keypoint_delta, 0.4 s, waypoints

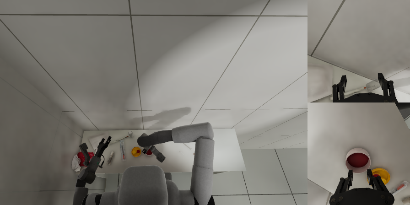R -20 1133 239, 0 100 1, -62 1 -78, 34. L -306 1068 296, 23 25 94, 73 -69 0, 71. Camera 1192, 2 88 48, 100 -2 0

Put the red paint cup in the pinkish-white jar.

R458506498477500504523499492 L499499500504497501498503501
